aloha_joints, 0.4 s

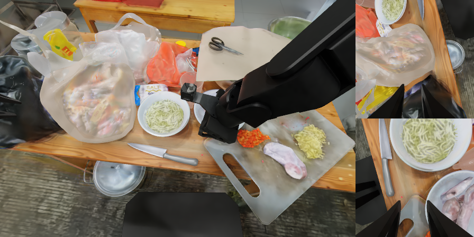R joints 72 165 -39 -132 -108 -32 11, 399 -42 112, 14 35 -93, 94 -35 1, 37. L joints 90 -95 -87 123 8 -63 7, 387 352 211, 34 -41 -85, -79 36 -49, 24. Torso joints 101. Base. Camera 218 25 467, 50 0 -87, 1 -100 0
[1.569, -1.666, -1.515, 2.149, 0.137, -1.101, 0.114, 0.24, 1.248, 2.888, -0.675, -2.302, -1.891, -0.552, 0.197, 0.37, 0.101, 0.000, 0.000, 0.000]

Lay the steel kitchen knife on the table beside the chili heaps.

[1.569, -1.666, -1.515, 2.149, 0.137, -1.101, 0.114, 0.26, 1.293, 3.001, -0.754, -2.356, -1.884, -0.644, 0.223, 0.38, 0.101, 0.000, 0.000, 0.000]
